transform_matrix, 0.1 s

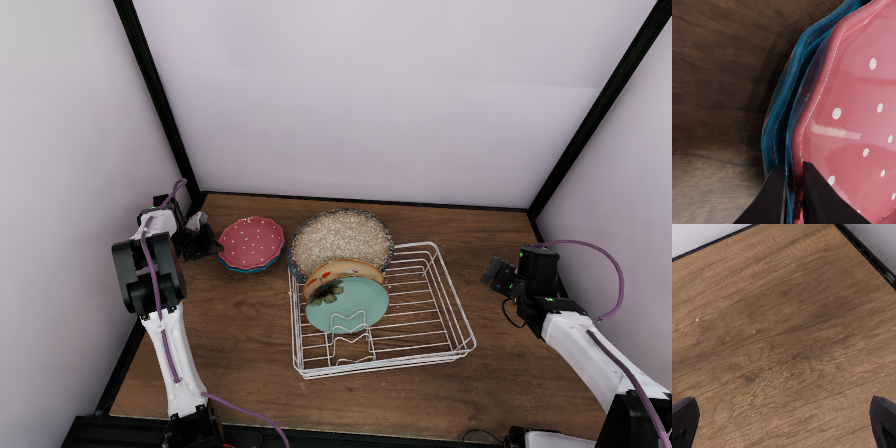R 370 -349 153, 74 -23 -63, -40 -90 -14, 88. L 489 421 36, 38 -45 -81, 25 -79 56, 7. Camera -130 61 859, 67 2 -74, 6 -100 2
right matrix: 0.537 -0.401 0.742 0.370 -0.358 -0.905 -0.231 -0.349 0.764 -0.141 -0.630 0.153; gripper: 0.088
left matrix: 0.890 0.254 0.379 0.489 0.417 -0.790 -0.449 0.421 0.185 0.558 -0.809 0.036; gripper: 0.007

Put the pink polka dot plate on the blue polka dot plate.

right matrix: 0.536 -0.402 0.742 0.370 -0.358 -0.905 -0.231 -0.349 0.764 -0.141 -0.629 0.153
left matrix: 0.893 0.264 0.363 0.486 0.413 -0.801 -0.433 0.423 0.177 0.537 -0.825 0.037; gripper: 0.000
